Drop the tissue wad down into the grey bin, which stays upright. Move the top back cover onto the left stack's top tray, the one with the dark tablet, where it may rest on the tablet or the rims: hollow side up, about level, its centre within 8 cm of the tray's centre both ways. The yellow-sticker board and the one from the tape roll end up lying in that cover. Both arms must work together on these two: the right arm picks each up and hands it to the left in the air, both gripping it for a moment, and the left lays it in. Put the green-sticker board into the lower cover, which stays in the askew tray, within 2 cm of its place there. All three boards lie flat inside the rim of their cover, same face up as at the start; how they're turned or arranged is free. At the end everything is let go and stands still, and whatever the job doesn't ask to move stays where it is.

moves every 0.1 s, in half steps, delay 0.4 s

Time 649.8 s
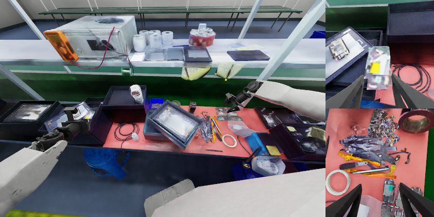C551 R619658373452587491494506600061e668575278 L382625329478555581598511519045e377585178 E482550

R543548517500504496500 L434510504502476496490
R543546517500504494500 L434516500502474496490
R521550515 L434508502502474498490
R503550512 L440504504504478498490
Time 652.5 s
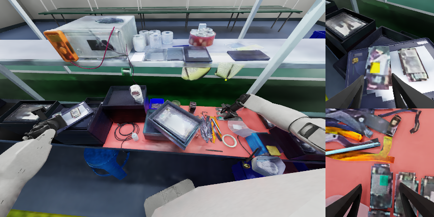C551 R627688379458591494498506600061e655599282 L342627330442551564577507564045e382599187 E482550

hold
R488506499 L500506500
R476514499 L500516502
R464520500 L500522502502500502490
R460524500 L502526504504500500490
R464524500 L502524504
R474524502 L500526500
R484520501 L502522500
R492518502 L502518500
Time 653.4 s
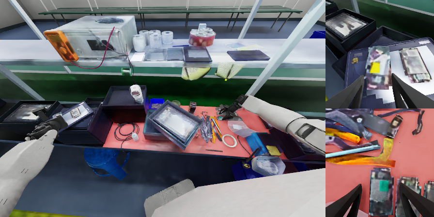C551 R622693379459591494498506600061e653602282 L342631331441549565576506564045e383600187 E482550

R496510502500502500488 L500514500
R498506502500502500488 L500512500
R496504498500500500476 L500506500502500502514e508510498
R496502494498500500483 L500502500502500502513e506508498
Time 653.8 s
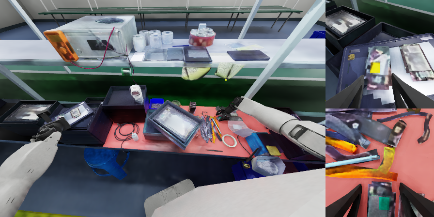C551 R620696379458591494498506600061e651604283 L342634331441549565576506564045e384601188 E482550

R496502494498500500487 L506508498500500498511
R498502496498500500487
R498502496498500500487
R496500498
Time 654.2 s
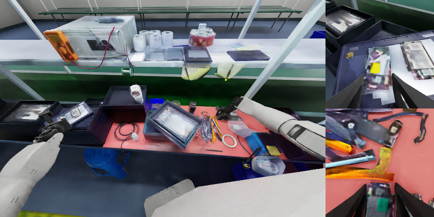C551 R620696380458591495498504600045e650605283 L342637330441548565576507564056e384603188 E482550

R496500496
R496488498 L502486500
R496478498 L504472498
R496466498 L511462487
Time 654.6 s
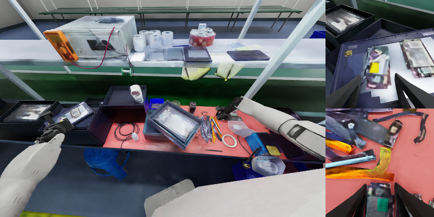C551 R620696380458591495499505600045e650605283 L342637330441548565576507564056e385603188 E482550

R496454500 L517454479
R498446504 L520452469
R500438508 L524458463
R502456506 L522470471e496484472
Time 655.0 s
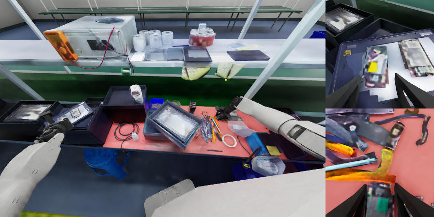C551 R618696379458591494498506600045e651604283 L344634330442549565577505564056e384602186 E482550

R506476504 L513480481e501494482
R508490502 L509492487
R508492500 L511496491
R506492502 L511494491
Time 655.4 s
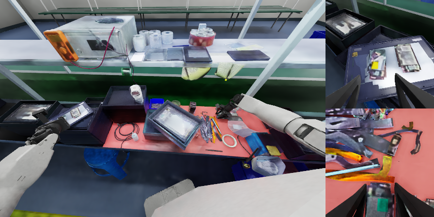C551 R616687379458591494498505600045e654601282 L348625325442548566577505564056e382598182 E482550

R506490502 L509488491
R504492504 L507488488
R502494502 L504492492
R502494502 L500494496
